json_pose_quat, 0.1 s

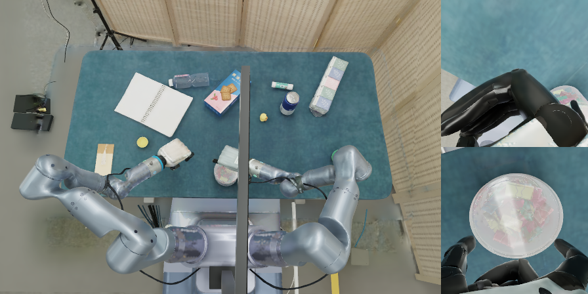R 297 -4 74, 0 0 -100, 20 98 0, 93, tips -9 79 130, -23 160 129, -26 79 87, -42 75 79, -59 69 77. L 288 173 132, -14 -10 -99, 59 -81 0, 27, tips 2 91 118, 21 118 144, 30 69 105, 44 68 91, 58 62 77. Camera 23 19 1207, 29 1 -96, 3 -100 0
{"right": {"position": [0.297, -0.004, 0.074], "rotation": [0.000, 0.102, 0.995, 0.000], "gripper": 0.093, "thumb": [-0.009, 0.079, 0.130], "index": [-0.023, 0.160, 0.129], "middle": [-0.026, 0.079, 0.087], "ring": [-0.042, 0.075, 0.079], "little": [-0.059, 0.069, 0.077]}, "left": {"position": [0.288, 0.173, 0.132], "rotation": [0.028, 0.948, 0.307, -0.082], "gripper": 0.027, "thumb": [0.002, 0.091, 0.118], "index": [0.021, 0.118, 0.144], "middle": [0.030, 0.069, 0.105], "ring": [0.044, 0.068, 0.091], "little": [0.058, 0.062, 0.077]}}

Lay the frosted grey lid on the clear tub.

{"right": {"position": [0.299, -0.004, 0.076], "gripper": 0.099}, "left": {"position": [0.289, 0.173, 0.131], "rotation": [0.027, 0.948, 0.307, -0.082], "gripper": 0.032, "thumb": [0.002, 0.092, 0.117]}}
